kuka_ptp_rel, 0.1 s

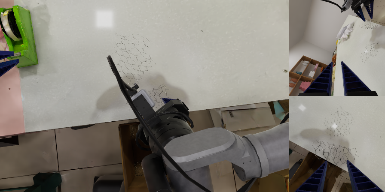R joints -87 -54 66 -140 -62 89 -23, 330 -56 132, 48 18 -86, 61 -77 17, 46. L joints -24 67 -9 -68 158 80 -116, 424 255 242, 25 -97 0, -48 -13 -87, 22. Camera 287 -11 849, 9 -2 -100, 0 -100 2

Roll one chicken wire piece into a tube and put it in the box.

R: PTP_REL {A1 0.41, A2 -0.10, A3 0.45, A4 -0.94, A5 -0.92, A6 0.20, A7 0.03}
R: GRIP(0.0)
L: PTP_REL {A1 0.43, A2 -0.88, A3 1.48, A4 -0.20, A5 -1.10, A6 0.06, A7 5.44}
L: GRIP(22.1)
